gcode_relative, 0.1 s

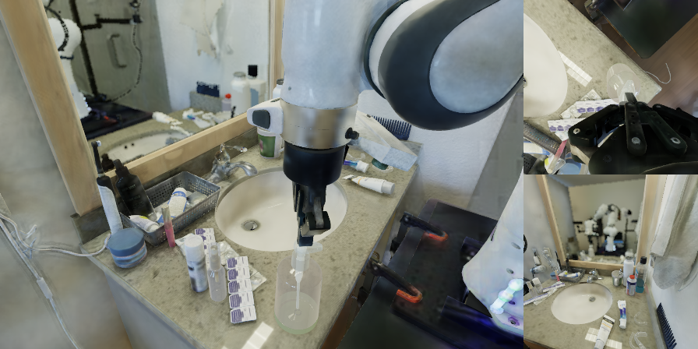R 278 264 186, 0 -1 -100, -70 72 -1, 0. Camera 110 572 500, 55 -67 -51, -77 -64 0

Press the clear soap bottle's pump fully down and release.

G91 G1 X-1.8 Y-1.6 Z-4.9 A0.0 B0.0 C0.0 S0.0
